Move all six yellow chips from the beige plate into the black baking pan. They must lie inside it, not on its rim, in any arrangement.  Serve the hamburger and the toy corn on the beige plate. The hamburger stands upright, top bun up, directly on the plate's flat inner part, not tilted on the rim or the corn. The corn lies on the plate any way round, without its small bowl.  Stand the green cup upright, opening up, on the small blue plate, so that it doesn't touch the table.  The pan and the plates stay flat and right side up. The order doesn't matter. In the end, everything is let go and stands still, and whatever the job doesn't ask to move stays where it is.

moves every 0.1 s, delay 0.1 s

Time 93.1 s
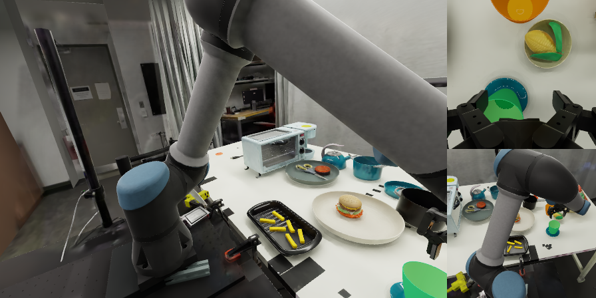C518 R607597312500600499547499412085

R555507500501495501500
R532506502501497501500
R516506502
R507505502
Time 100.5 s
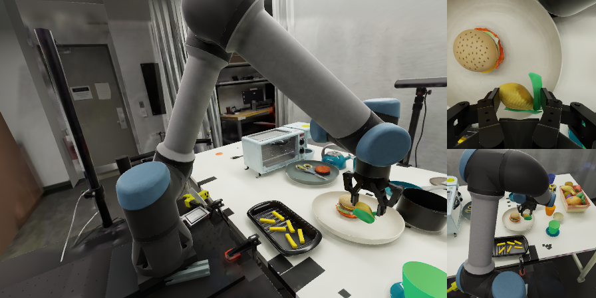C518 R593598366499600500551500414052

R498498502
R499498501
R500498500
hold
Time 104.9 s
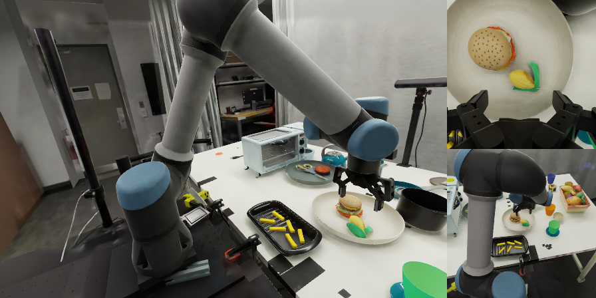C518 R590596370499600500551500414085

R503496499
R502498499
hold
hold
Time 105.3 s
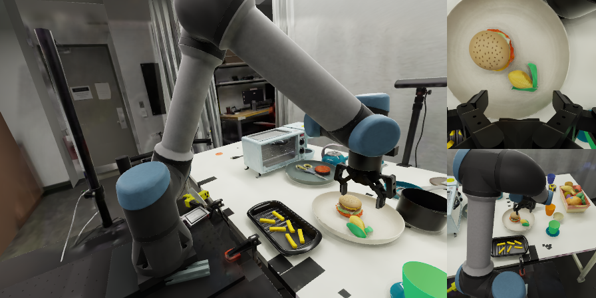C518 R591594369500600499551500414085

R500502500
R499502500
R499502500
R499502500
R499502500
R499502500
R499502500
R499502500
R499502500
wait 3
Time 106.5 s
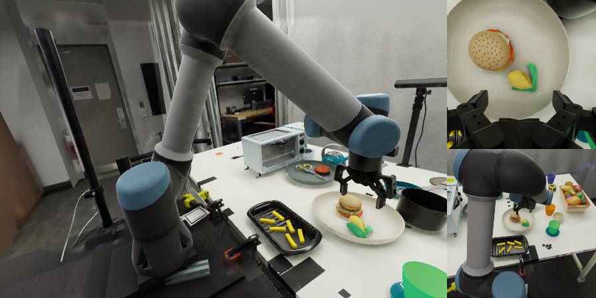C518 R591594369500600499551500414085

hold
hold
hold
hold
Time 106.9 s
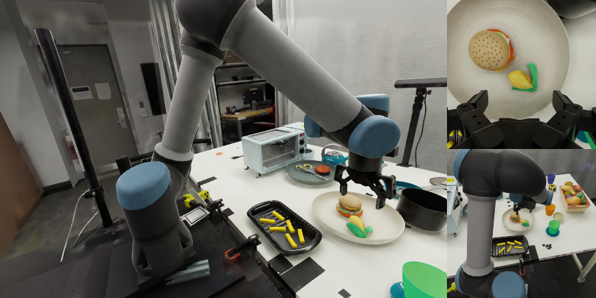C518 R591595369499600499551500414085

hold
hold
hold
hold
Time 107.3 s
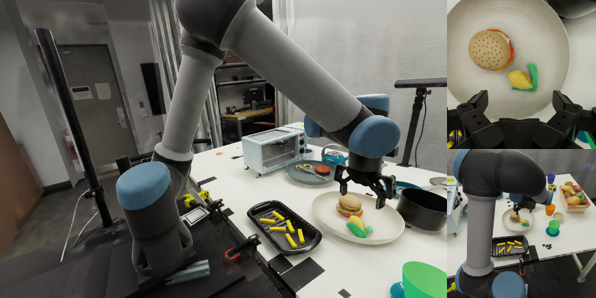C518 R591595369499600499551500414085

done
